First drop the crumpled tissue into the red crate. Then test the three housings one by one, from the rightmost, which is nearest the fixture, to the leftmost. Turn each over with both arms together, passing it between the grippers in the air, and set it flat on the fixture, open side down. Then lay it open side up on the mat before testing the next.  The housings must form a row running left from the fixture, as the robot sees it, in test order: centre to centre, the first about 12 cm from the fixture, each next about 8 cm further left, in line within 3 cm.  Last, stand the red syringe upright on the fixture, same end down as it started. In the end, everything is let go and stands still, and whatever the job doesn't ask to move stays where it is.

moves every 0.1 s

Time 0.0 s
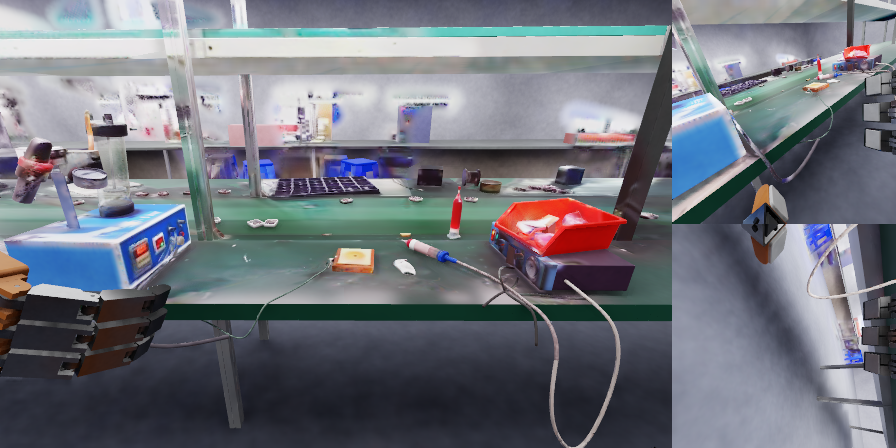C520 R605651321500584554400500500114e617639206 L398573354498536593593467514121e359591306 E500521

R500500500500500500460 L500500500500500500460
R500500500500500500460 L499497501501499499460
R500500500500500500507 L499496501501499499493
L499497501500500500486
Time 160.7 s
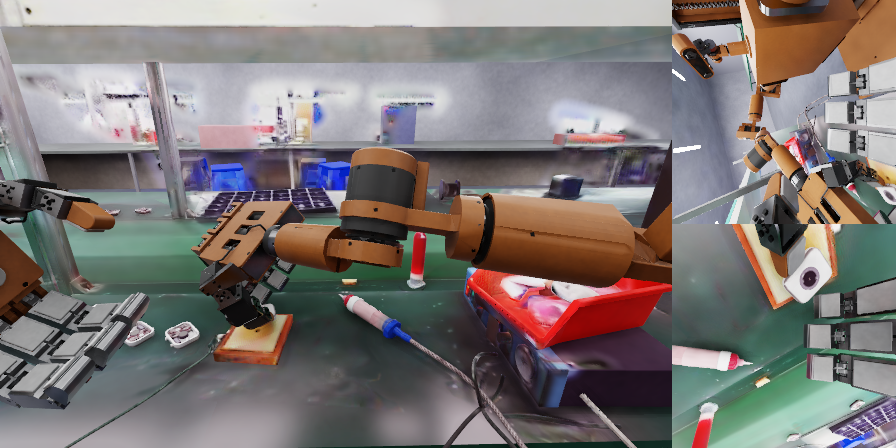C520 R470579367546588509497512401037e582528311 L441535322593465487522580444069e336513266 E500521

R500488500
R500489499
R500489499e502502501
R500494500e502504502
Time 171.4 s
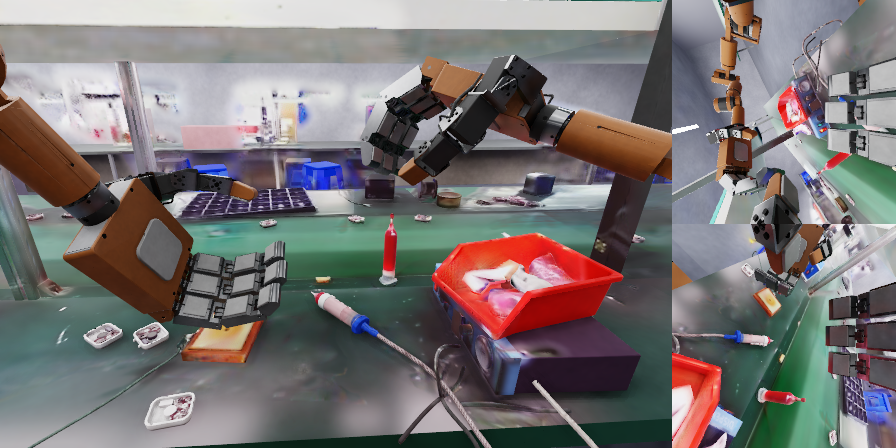C521 R526522359452585478502476403069e654520282 L475537353592461501537586465069e366496276 E500521

B494481487
B493481487
B493481488
B493481488
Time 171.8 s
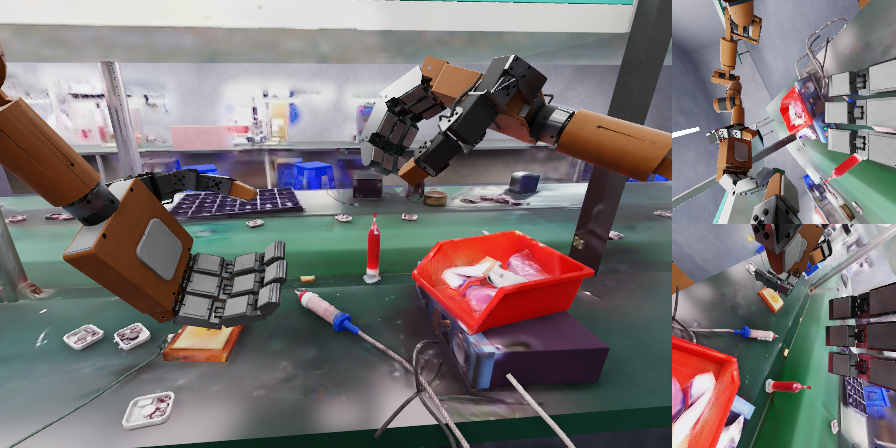C520 R525519362452585478503476403069e653517286 L473534355592461502537586465069e365493277 E500521

B494481487
B494481487
B494481487
B494480487
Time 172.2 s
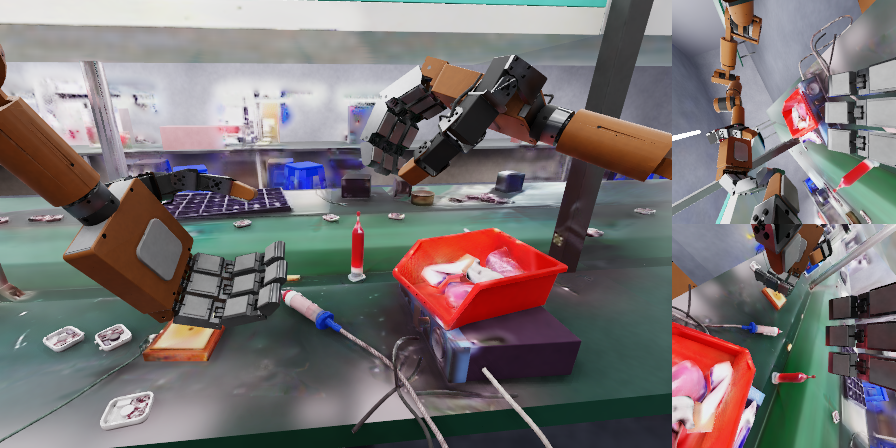C520 R525521359452585478502476403069e653519283 L473536352592461502537586465069e365495275 E500521

B494480487
B494480488
B494481488
B494481487
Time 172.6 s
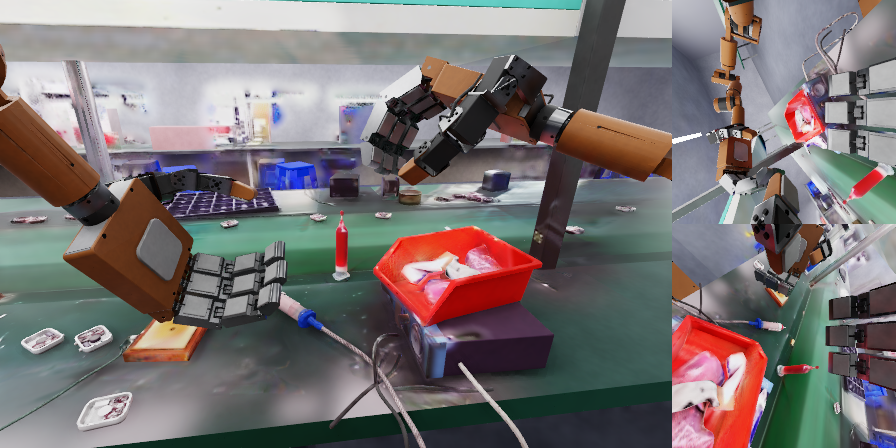C520 R523521362453585477503476403069e652519287 L472536354592461503538586465069e364495276 E500521

B494481487
B494481487
B494481487
B493481487
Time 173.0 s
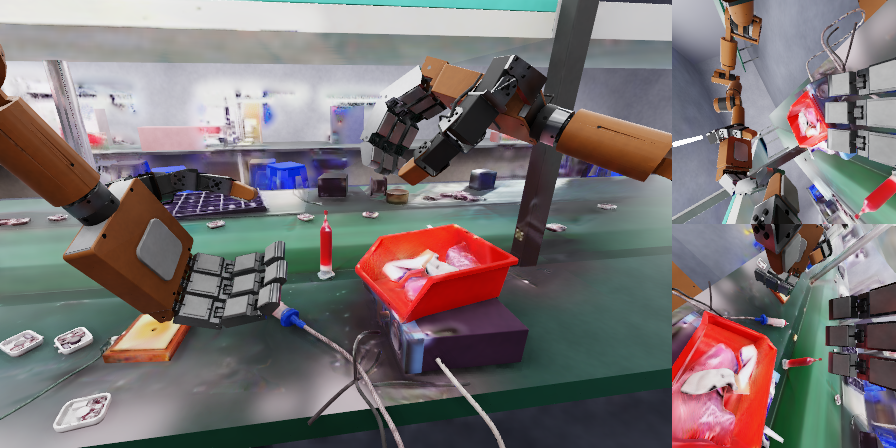C519 R524518361452585478501476403069e651517283 L473534355592461501537586465069e363493279 E500521

B493481487
B493481487
B494481488
B494481488
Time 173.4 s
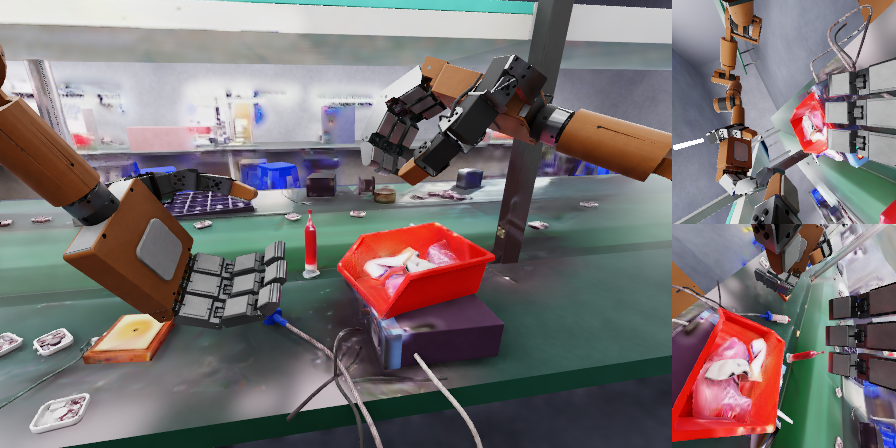C520 R521519358452585478503476403069e649518282 L470535351592461502537586465069e362493274 E500521

B494480487
B494480487
B495485490
B497490493
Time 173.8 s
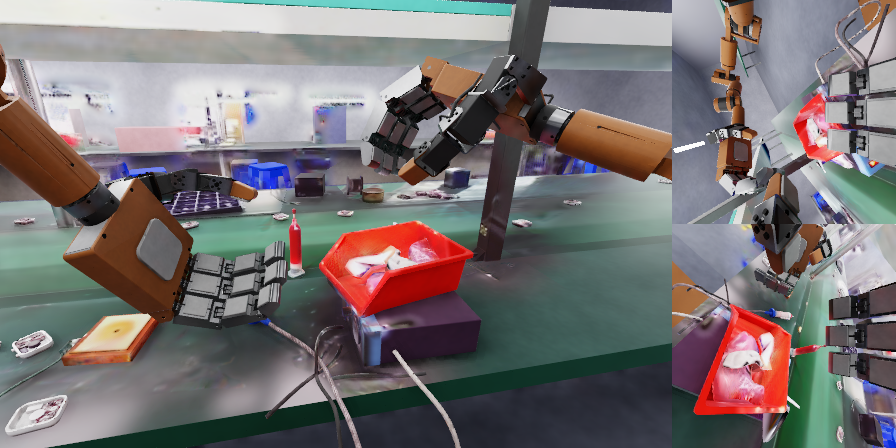C520 R528523360452585478502476403069e656522283 L477539352592461502537586465069e368497275 E500521

B498495496
hold
hold
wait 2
L497505499501500505500e503497497
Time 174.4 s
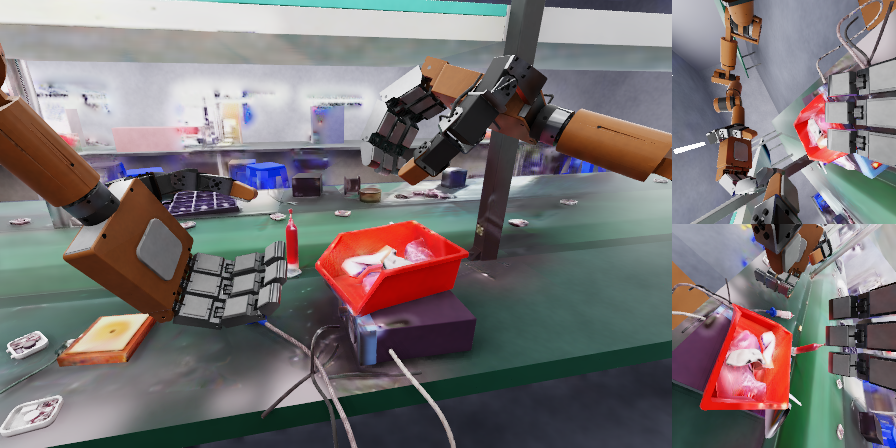C520 R524520362453585477503476403069e652519286 L472536355592462503537586465069e365493276 E500521

L486517497503502517500e513490492
L470529495505502531500e524482484
L451531496507500541500e533477477
L434523496506498547500e539476472
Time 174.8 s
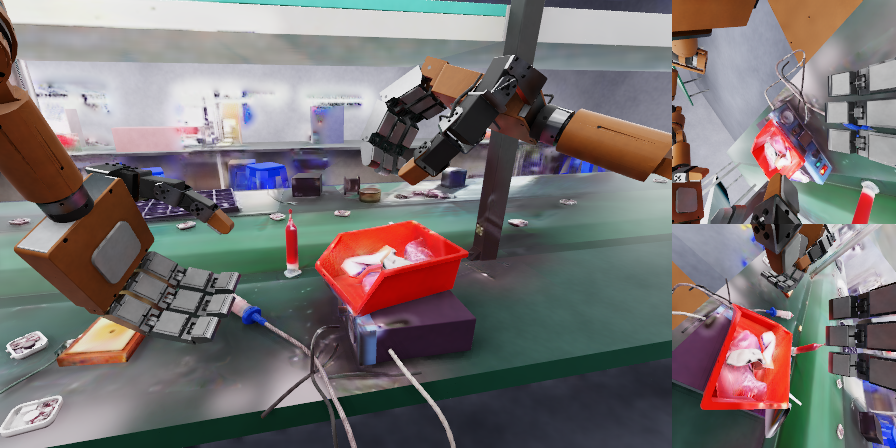C520 R524520362453585477503476403069e652519286 L456548352599511499489595471069e375486269 E500521

L424508495505494548500e542478470
L427494492503491542500e539484472
L439486489502490532500e531489476
L462487492502493519500e518494485
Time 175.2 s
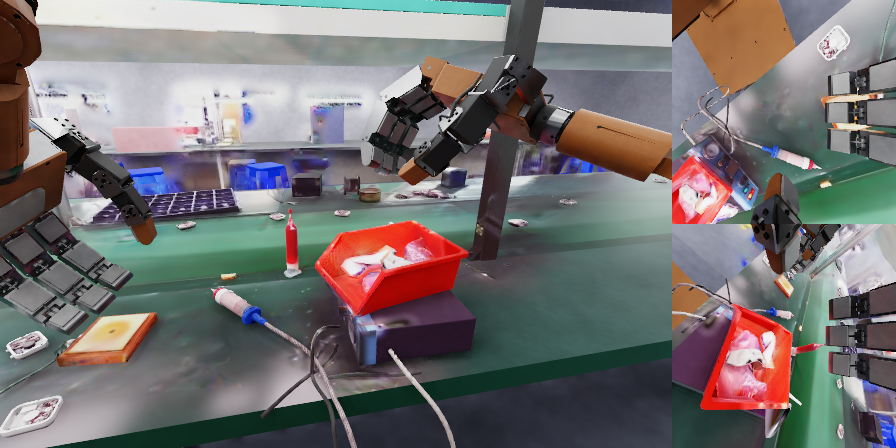C520 R524520362453585477503476403069e652519286 L428545348578561510443577471069e389480259 E500521

L486494497501497507500e507498494
L498500499
hold
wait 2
L495512497495499505500e507501507
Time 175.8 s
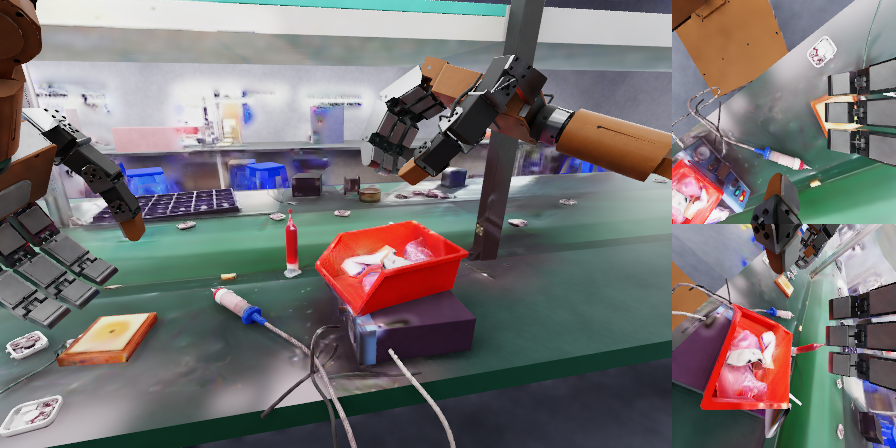C520 R524520362453585477503476403069e652519286 L426545348575565511440574469069e393480260 E500521

L481539486483497518500e524505525
L468562470469495530500e542513545
L464566454460494537500e555523556
L470553446459494537500e557532555
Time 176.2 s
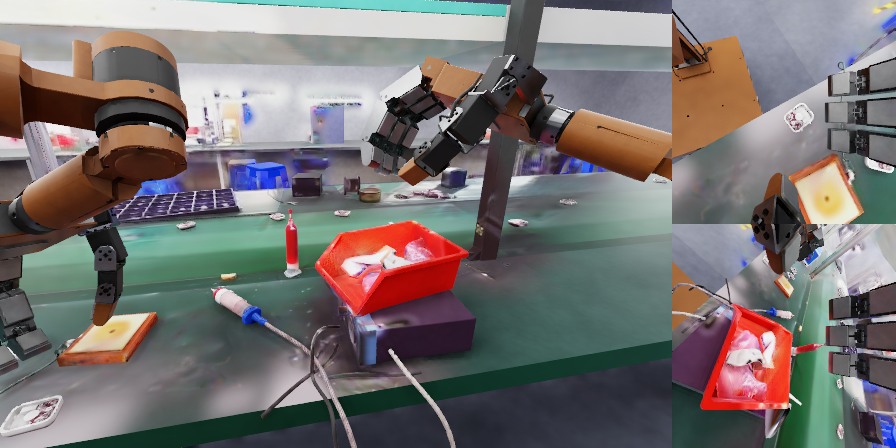C520 R524520362453585477503476403069e652519286 L413568332540589476421519441069e409486276 E500521

L480535450465494532500e550534545
L490517468479496520500e532525527
L497506488493499508500e512511511
L500501498
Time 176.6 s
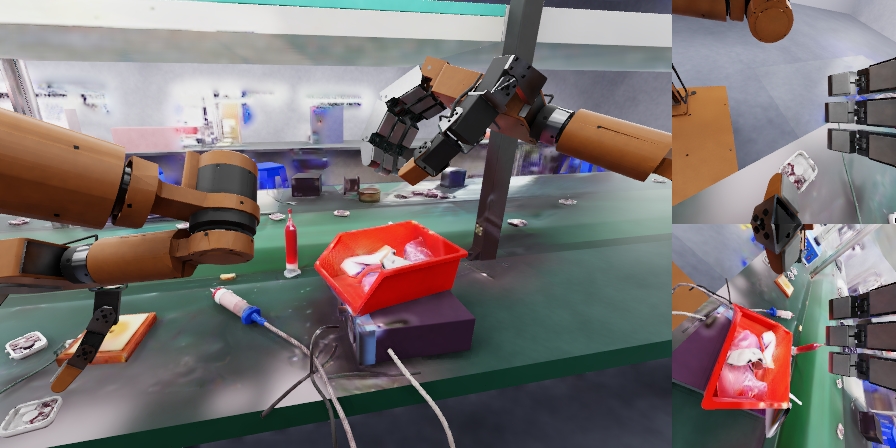C520 R524520362453585477503476403069e652519286 L410574321519586453424483438069e421494287 E500521

hold
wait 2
L500508501e501504505
L501521502500499500500e504510512
L501523502e505512512
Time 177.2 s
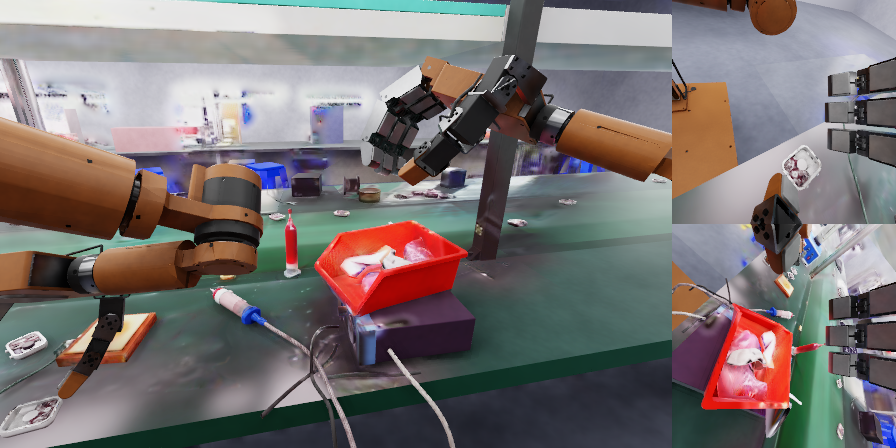C520 R524520362453585477503476403069e652519286 L410578321519587455424484437069e422496289 E500521

L500513501e503507506
L500503500
hold
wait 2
L499502499
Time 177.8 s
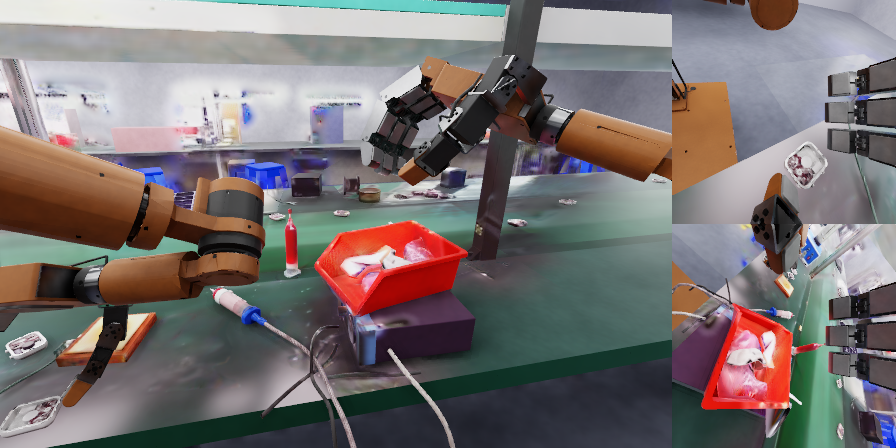C520 R524520362453585477503476403069e652519286 L410581322519587454424483437069e422498291 E500521

L498502499
L497502499e488505510
L497502499e486506512
L497502499
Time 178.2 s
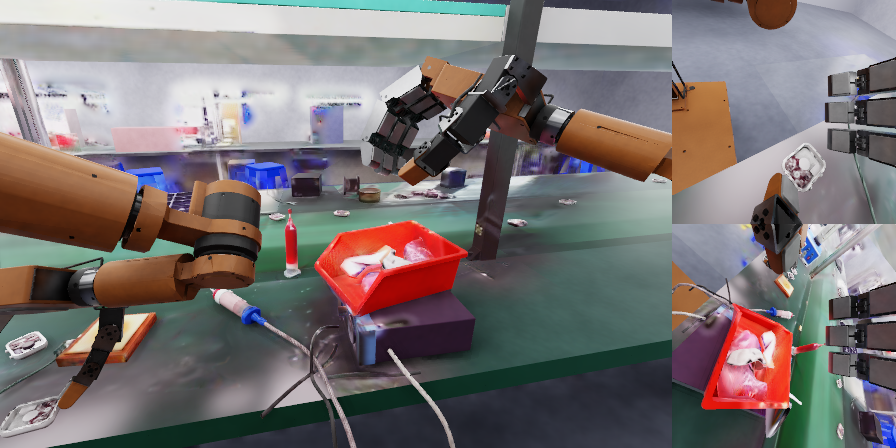C520 R524520362453585477503476403069e652519286 L409582321519587454424483437069e419498293 E500521

L499502499
L500502500
L500502500
L499502500e494504506
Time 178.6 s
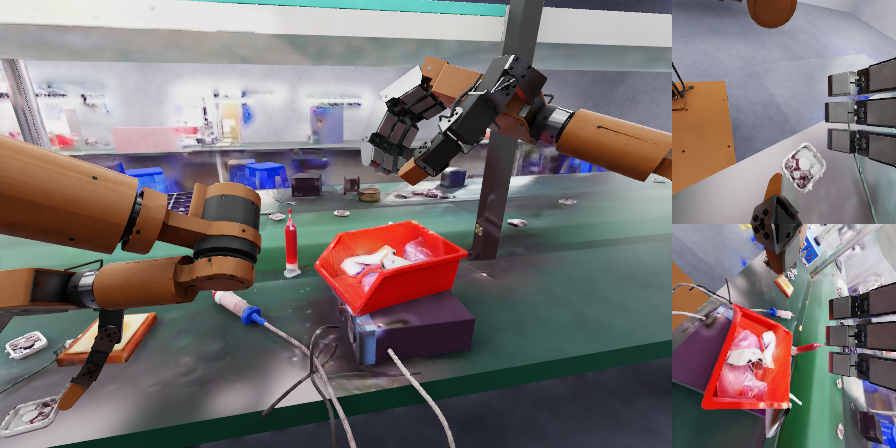C520 R524520362453585477503476403069e652519286 L409582321519587454424483437069e419499294 E500521

L500502500e494505507
L500503500
L500503500
L500503500
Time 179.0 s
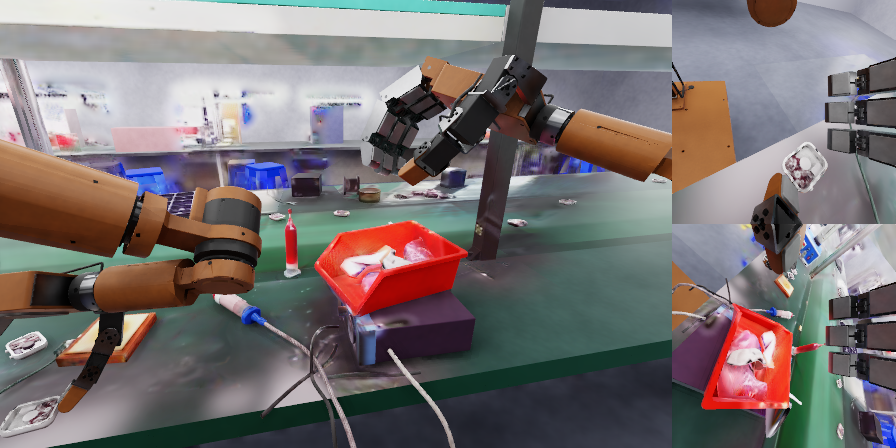C520 R524520362453585477503476403069e652519286 L409583321519587454424483437069e417500296 E500521

L500503500
L500503500
L500502500500499500477
L500501500500499500477
